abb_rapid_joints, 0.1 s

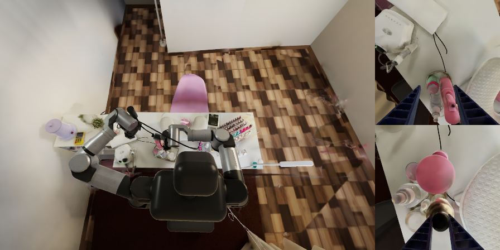R joints -89 -15 66 -89 -70 77 -73, 313 165 173, 10 35 -93, 97 -25 0, 25. L joints -77 94 -59 -109 96 90 -9, 355 358 278, 9 15 -98, 87 -50 1, 55. Camera 26 -4 1234, 38 2 -92, 2 -100 -1
T_ROB_R: MoveAbsJ [-88.5,-14.7,66.3,-89.5,-70.5,77.3,-72.5], vmax, fine, tool0;
T_ROB_R: g_MoveTo 25.2;
T_ROB_L: MoveAbsJ [-77.2,94.4,-59.4,-109.3,95.6,89.8,-8.6], vmax, fine, tool0;
T_ROB_L: g_MoveTo 55.0;

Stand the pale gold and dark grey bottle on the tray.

T_ROB_R: MoveAbsJ [-88.5,-14.7,66.4,-89.5,-70.5,77.2,-72.4], vmax, fine, tool0;
T_ROB_R: g_MoveTo 13.3;
T_ROB_L: g_MoveTo 55.9;
